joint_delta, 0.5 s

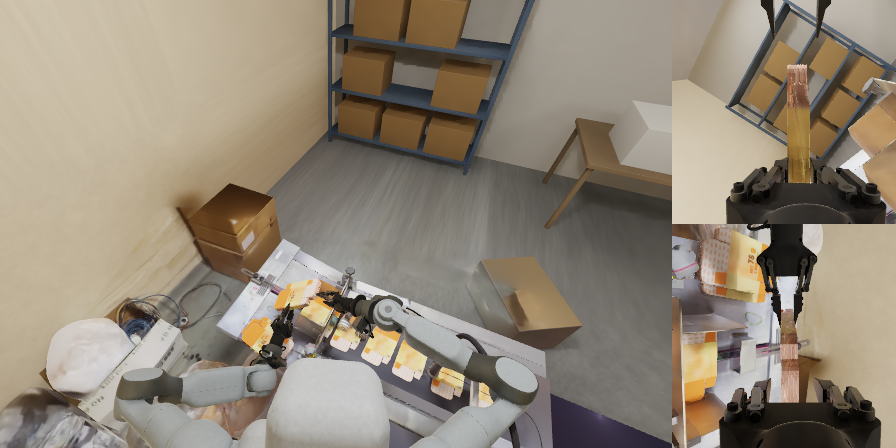R joints 23 36 -63 108 -16 8 -26, 542 39 345, 43 74 -51, 9 53 84, 50. L joints 9 -31 70 -113 -20 24 -60, 542 167 261, 98 -18 0, -9 -53 -84, 24. Camera -58 -47 1362, 70 4 -71, 8 -100 1

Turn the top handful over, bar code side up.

R498506499495498499502499 L500502499498502498499476
